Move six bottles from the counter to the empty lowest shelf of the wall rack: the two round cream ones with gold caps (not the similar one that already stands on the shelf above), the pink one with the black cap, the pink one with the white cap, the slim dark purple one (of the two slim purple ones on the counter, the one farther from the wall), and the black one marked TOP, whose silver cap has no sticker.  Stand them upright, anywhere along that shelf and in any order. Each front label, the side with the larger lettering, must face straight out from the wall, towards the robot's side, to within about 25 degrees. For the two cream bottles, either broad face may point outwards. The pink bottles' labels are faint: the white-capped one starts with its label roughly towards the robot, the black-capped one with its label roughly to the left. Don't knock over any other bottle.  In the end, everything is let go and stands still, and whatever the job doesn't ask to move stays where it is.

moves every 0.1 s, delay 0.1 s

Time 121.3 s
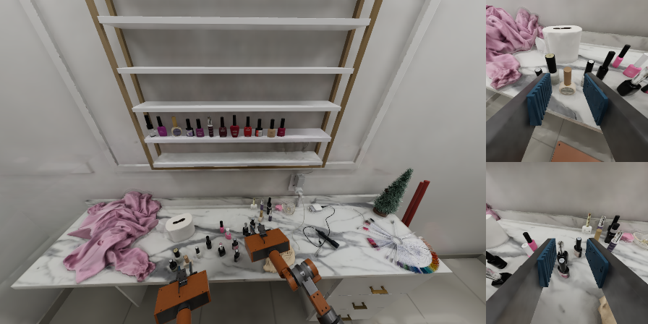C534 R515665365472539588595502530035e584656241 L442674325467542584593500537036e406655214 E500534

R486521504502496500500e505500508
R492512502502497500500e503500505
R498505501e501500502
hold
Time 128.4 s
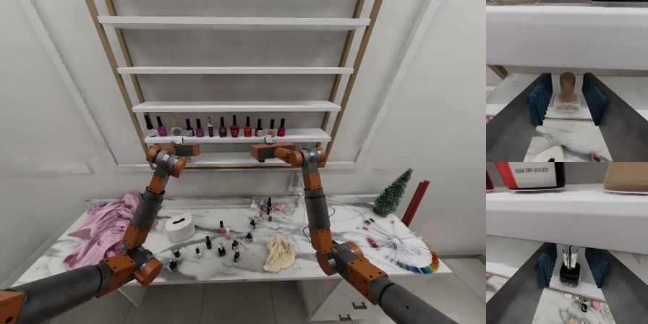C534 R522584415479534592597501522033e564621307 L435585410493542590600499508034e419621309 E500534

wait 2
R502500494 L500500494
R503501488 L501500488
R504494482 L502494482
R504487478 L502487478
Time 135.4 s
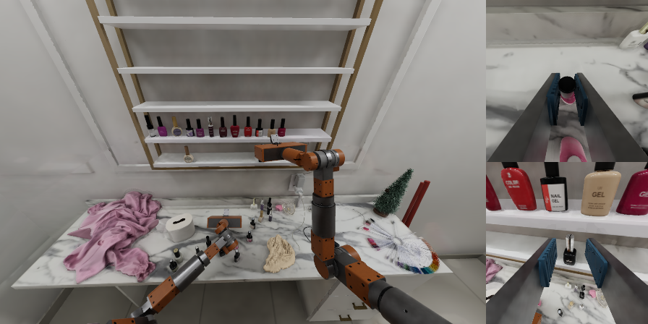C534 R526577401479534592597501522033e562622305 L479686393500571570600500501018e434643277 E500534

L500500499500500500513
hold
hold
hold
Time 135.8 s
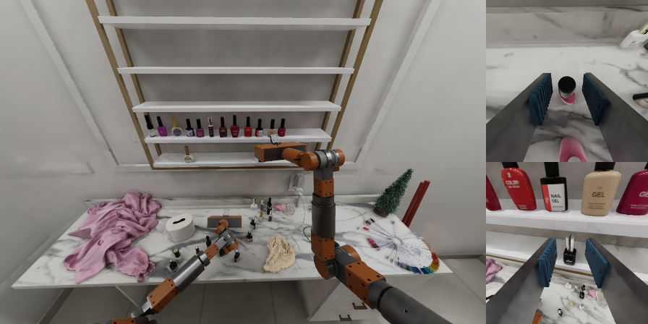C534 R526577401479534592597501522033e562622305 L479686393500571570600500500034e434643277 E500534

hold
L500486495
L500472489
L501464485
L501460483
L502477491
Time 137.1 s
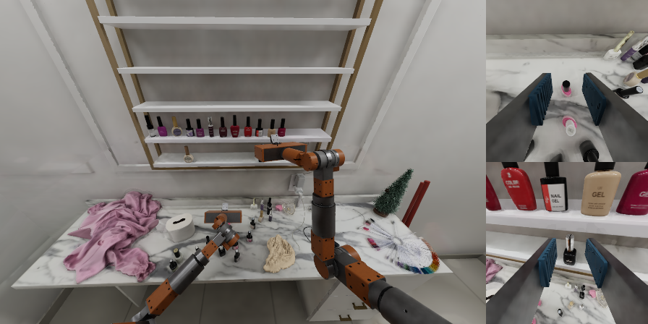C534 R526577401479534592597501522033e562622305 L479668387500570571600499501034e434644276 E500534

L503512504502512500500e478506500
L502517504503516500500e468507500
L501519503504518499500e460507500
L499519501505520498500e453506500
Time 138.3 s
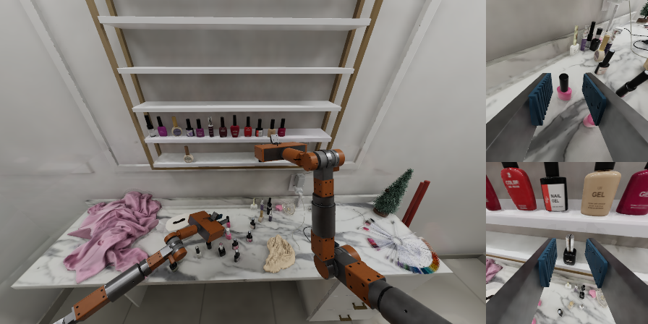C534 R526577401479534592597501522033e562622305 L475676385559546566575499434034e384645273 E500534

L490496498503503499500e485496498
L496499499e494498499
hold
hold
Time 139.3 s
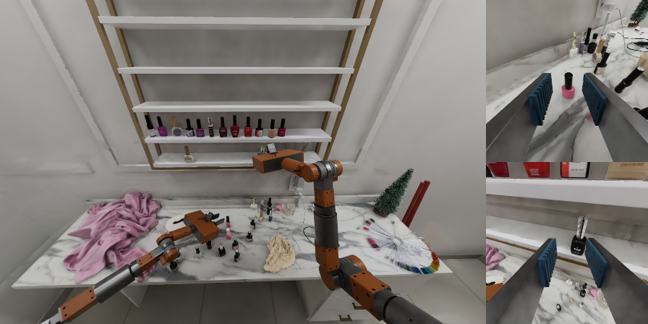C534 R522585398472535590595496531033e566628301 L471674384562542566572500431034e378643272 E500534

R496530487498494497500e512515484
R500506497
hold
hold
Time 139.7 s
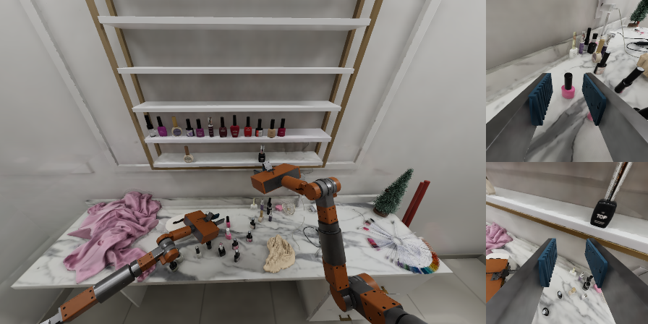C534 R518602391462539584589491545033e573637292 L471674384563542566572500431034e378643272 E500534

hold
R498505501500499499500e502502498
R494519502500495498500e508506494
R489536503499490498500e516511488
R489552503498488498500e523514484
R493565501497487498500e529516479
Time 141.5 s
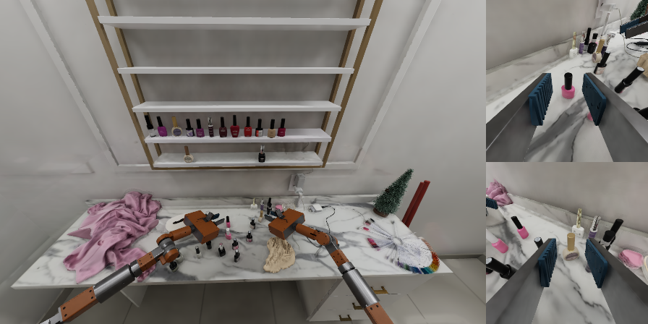C534 R534674390443542570578501563033e606651265 L471674384563542566572500431034e378643272 E500534

hold
R498503504501499501500 L503504502
R495506508502499502500 L506507505500502500500
R495508509503499502500 L506507506500503500500
R494508509503498502500 L506507507500503500500
R493509509502499502500 L506507507500503500500
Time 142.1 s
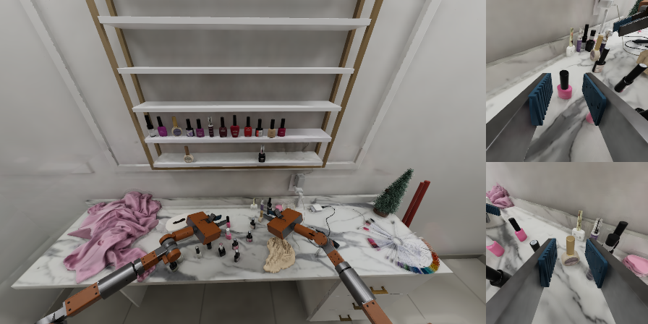C534 R532676393441538571577501564033e605650267 L474678385565542563570499429034e378641275 E500534

R493507509502499502500 L506508506500503501500
R493508509 L507507506
R493508509501500501500 L507507507
R492507508 L506508507
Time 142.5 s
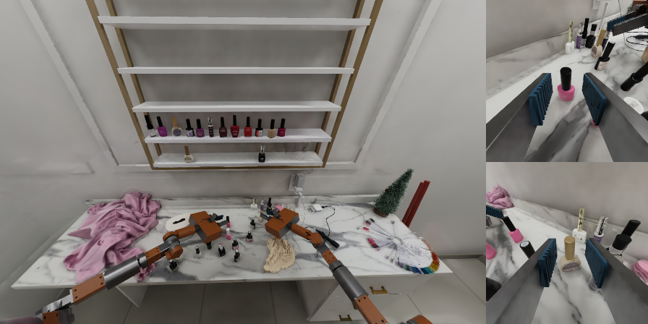C534 R530679396439535571576501565033e602650270 L475682387566543561568500427034e377639281 E500534

R492508508 L507507506
R493506507 L506507505
R494504506 L506505505
R497502504500500500474 L503502503501500500474
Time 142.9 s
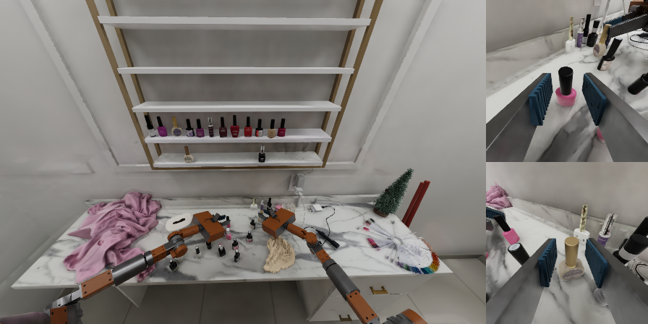C534 R526683400439534571576501565033e598649273 L479685390566543561568499427034e381638283 E500534

R499501501500500500474 L501500501501500500474
R500500500500500500484 L500501500500500500484
R500500500500500500493 L499500500500500500494
R500500500500500500494 L500500500500500500494
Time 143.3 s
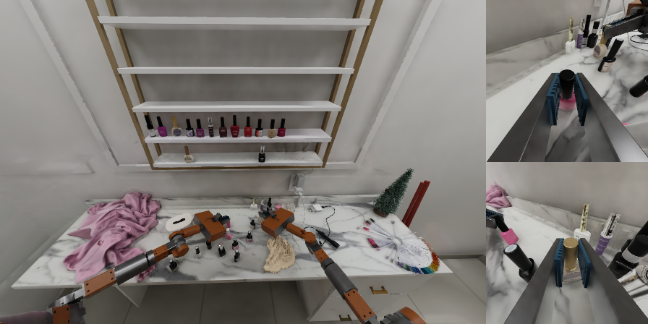C534 R526683400439534571576501565015e597649274 L479685391566542562568500427015e382638284 E500534

R500500500500500500494 L500500500500500500494
R500488500 L499488500
R500475500 L499475500
R502463501500503500490 L495464501500496500490
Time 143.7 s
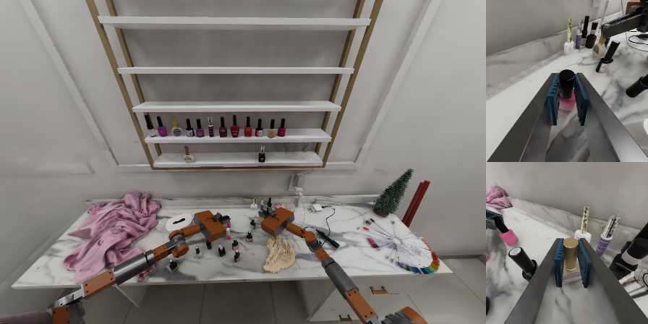C534 R525680400439535571576501565015e598649274 L480682390567543561568500426015e382639283 E500534

R504454502500507500490 L492454504500492500490
R505448502501510500490 L488451504500488499490
R506447501501512500490 L486449504500486499490e531519479
R506447501501513501490 L484448505500485498490
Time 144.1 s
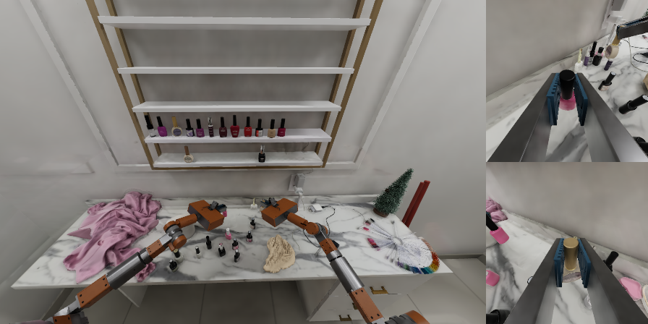C534 R527663401446535577582500558015e599649273 L475664393559543569576502435015e385642279 E500534

R506448502500514501490 L483450505500484498490
R505448501500514501490 L482449505500484499490
R506448501501514501490 L482449505500484499490
R506448501501514501490 L481448507500484499490
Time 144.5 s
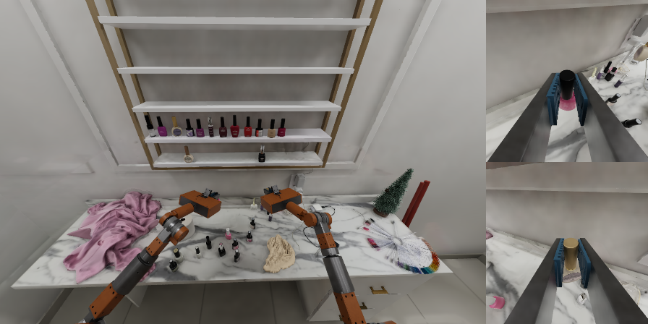C534 R531639402466535587593500537015e578649271 L466640394538543582591501458015e402647276 E500534

R506448501500515500490 L481449507500483499490
R506448501500515501490 L481448507501483499490
R504446501501514502490 L483447506501484499490
R503445502501513501490 L484446506500484499490
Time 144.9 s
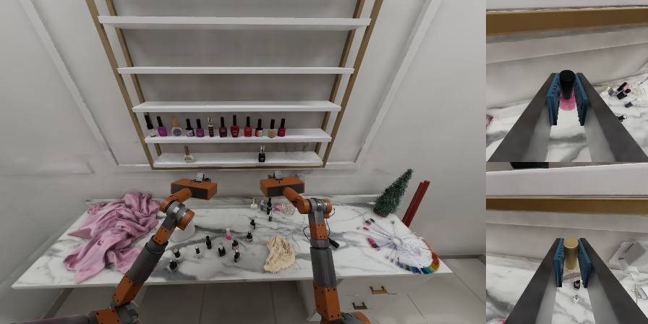C534 R535620402484535592599500517015e561643274 L457622397518543588598501480015e416644282 E500534

R504445502501513500490 L486446505500485499490
R502445501501513500490 L490445505501485500490
R502448500501513501490 L492448504501486500490
R499454500501510501490e491473528 L496454502501489499490
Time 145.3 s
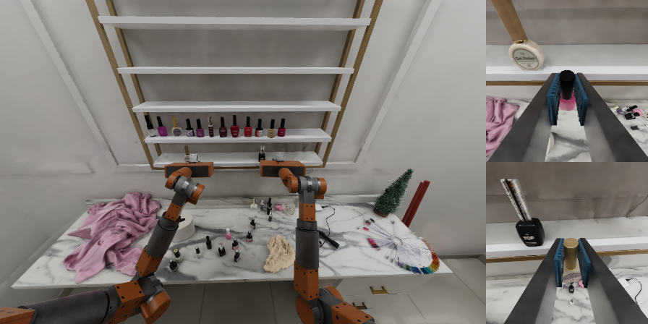C534 R538594403507535594600500493015e544629284 L449597399493543590600501507015e432631297 E500534

R499463500500508500490e501478529 L498462501501490499490
R501477501501504499490 L500478501501495500490
R499492501 L501494501
hold
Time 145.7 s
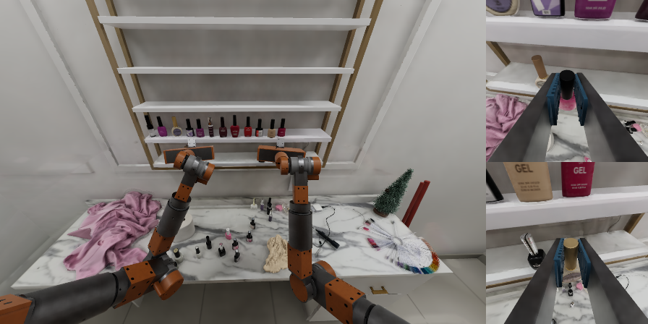C534 R538581403516534593599501483015e541621293 L449582400484541589598500518015e439621304 E500534

hold
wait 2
R500501505 L500501504
R500503509 L500502509
R499502511 L500502510
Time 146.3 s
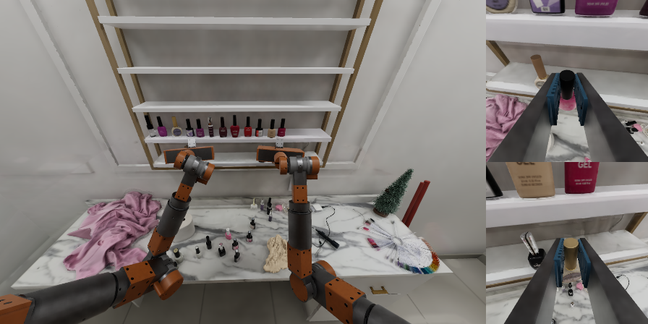C534 R538582404515534593599500484015e542621294 L449583401483542589598500518015e439621305 E500534

R500502511e515499513 L500503510
R500502511e517500514 L499502511e492497506
R502502512 L499502511e491496507
R500502511 L499502510
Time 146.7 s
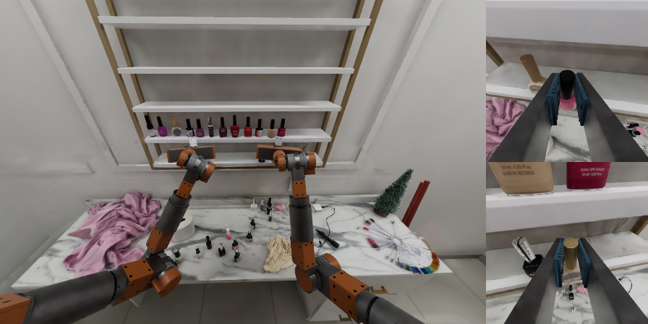C534 R538583409515535593599500484015e546620297 L449585405484543589598500518015e437620306 E500534

R500502511 L499502510
R500503511 L499503510
R500504510 L499504510
R500504507e508500505 L500505507
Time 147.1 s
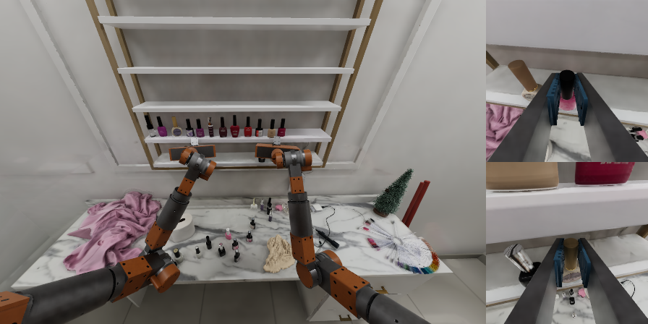C534 R537584413515534593599500484015e547619299 L449586409483542589598500518015e435619307 E500534

R500504505e508501504 L500504504
R501502502500500500520 L500502502500500500520
R500500500500500500520 L499501501500500500520
R500500500500500500513 L500500500500500500514
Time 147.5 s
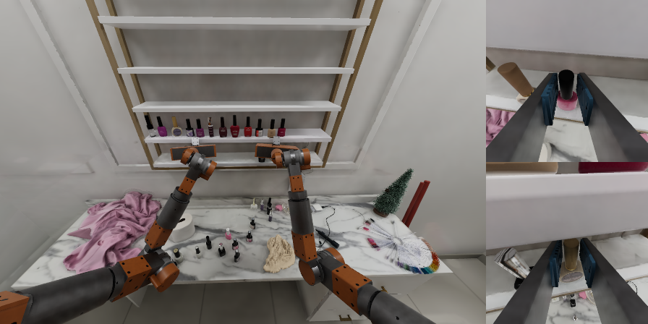C534 R537585416515534593599500484026e549619301 L449587411484542589598500518026e435619307 E500534

hold
hold
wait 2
R499500497 L500501497
R499500494 L501500494
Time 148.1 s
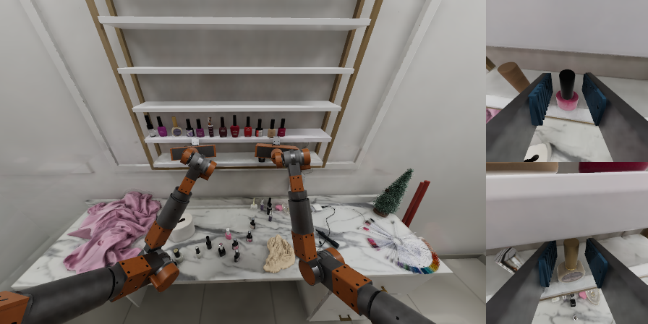C534 R537585416515534593599500484034e549619301 L449587411484542589598500518034e435619307 E500534

R497493486 L503494486
R496487479 L504487479
R494484474 L505482475
R494482472 L505482472
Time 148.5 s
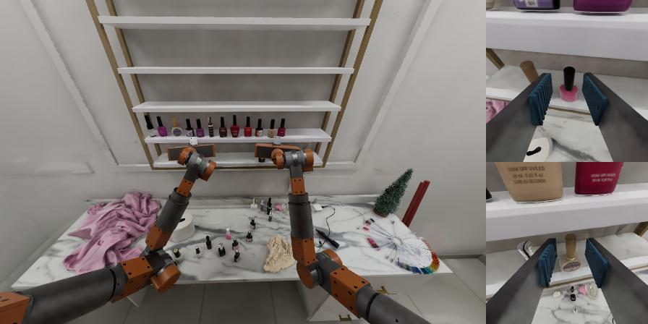C534 R536582409515535593599501484034e547619299 L449583405483542589598500519034e436619307 E500534

R496489484e500499501 L504489484e501496503
R499497497e505500504 L502497497e496498504
hold
hold
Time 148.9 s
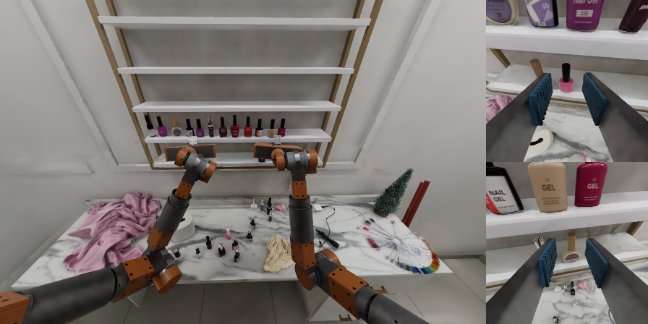C534 R535578403514535593599500484034e546619299 L451580399484542589598500518034e437619307 E500534

hold
L503509501500502501500e495505498
L513535503499506503500e478520490
L525573500497513505500e457537479
L535612487493519507500e439548466
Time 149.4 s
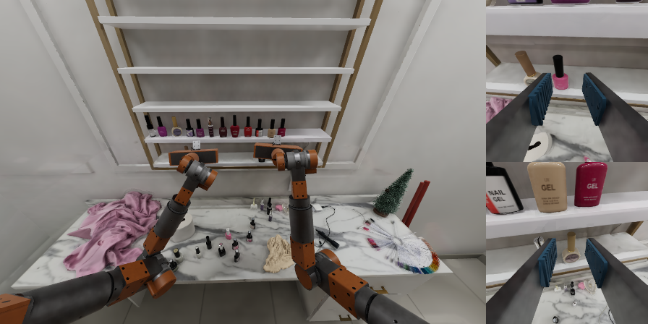C534 R535578403515535593599500484034e546619299 L456589400490541590599502510034e430624304 E500534

L539643463487523506500e430549454
L536659435482524503500e428542446
L516594455488512502500e460522467
L510582448488510501500e466514471
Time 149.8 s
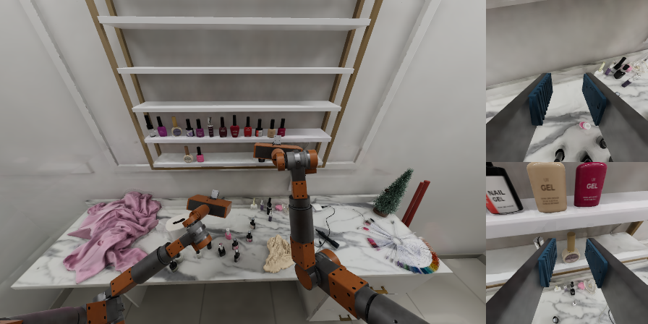C534 R535578403514535593599500484034e546619299 L471640386514555582598506480034e406641288 E500534

L516596428484514498500e458514464
L506576439486510500500e469510471
L499528476495503500500e488503489
L499505496
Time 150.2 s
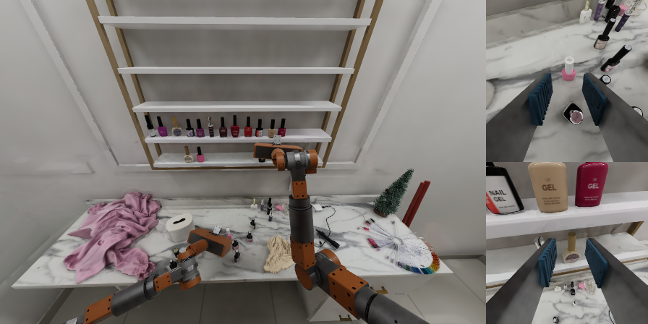C534 R535578403514535593599500484034e546619299 L475676361525571566593500464034e392646274 E500534

hold
hold
hold
L502502504
L504505507
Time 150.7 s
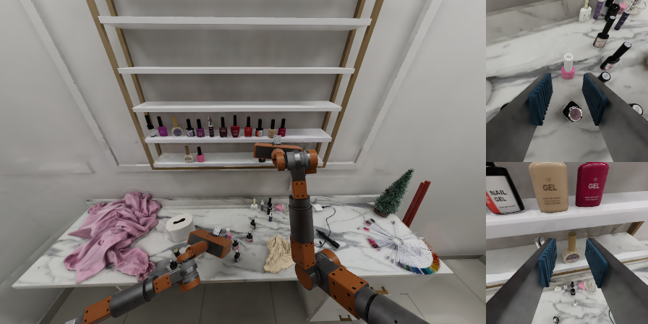C534 R535578403514535593599500484034e546619299 L476677360526571566593500464034e392647274 E500534

L505506508e519508489
L505506509e524511484
L506507508
L505507508
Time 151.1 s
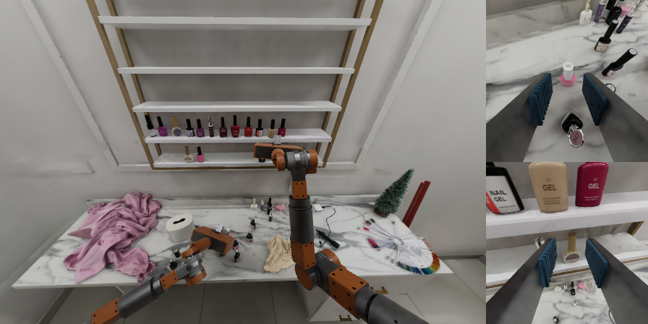C534 R535578403514535593599500484034e546619299 L478678365526570567593500464034e397648272 E500534

L504506509e516504494
L504507509e519505492
L504505510
L504506509
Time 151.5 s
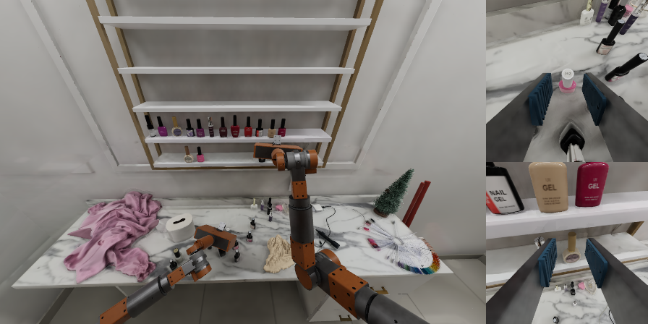C534 R535578403514535593599500484034e546619299 L480681369526570567593500464034e403650270 E500534

L504506509
L504506509e513501499
L503505508e514501497
L503505506
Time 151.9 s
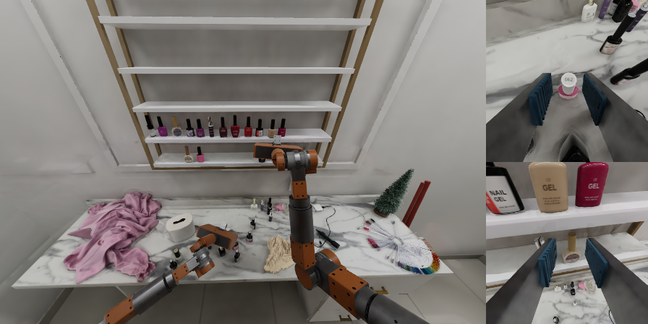C534 R535578403514535593599500484034e546619299 L481684373526570566593500464034e406650271 E500534

L502503504500500501474
L501501501500500501474
L501500500500500500483
L500500500500500500493
